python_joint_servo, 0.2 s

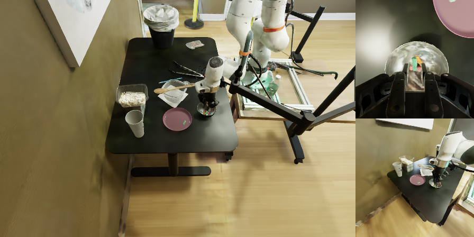R joints 24 16 12 -152 -19 168 -4, 322 267 86, 1 0 -100, 84 -54 1, 25. Camera 464 1075 1037, 3 -60 -80, -100 -5 0
arm.servo_j([0.411, 0.272, 0.217, -2.649, -0.334, 2.924, -0.069])
arm.gripper.move(0.025)

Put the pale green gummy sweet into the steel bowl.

arm.servo_j([0.352, 0.241, 0.289, -2.535, -0.256, 2.778, -0.212])
